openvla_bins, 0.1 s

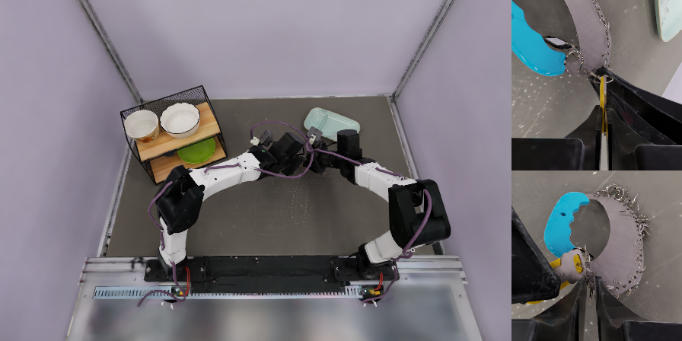R 169 -31 995, -75 -14 64, 50 -75 43, 10. L 145 -27 956, 35 -17 92, 58 -73 -35, 4. Camera 960, -3 -49 -87

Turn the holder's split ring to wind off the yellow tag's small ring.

128 128 128 128 128 128 27 128 128 128 128 128 128 0
